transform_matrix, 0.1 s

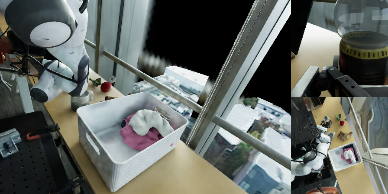R 510 507 111, 57 81 -12, 82 -58 0, 68. Camera 286 -382 512, 62 62 -48, 77 -60 21
matrix: 0.072 0.816 0.574 0.510 0.094 -0.578 0.811 0.507 0.993 -0.004 -0.119 0.111; gripper: 0.068

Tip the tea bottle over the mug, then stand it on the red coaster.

matrix: 0.068 0.813 0.578 0.516 0.095 -0.582 0.808 0.509 0.993 0.000 -0.117 0.110; gripper: 0.027
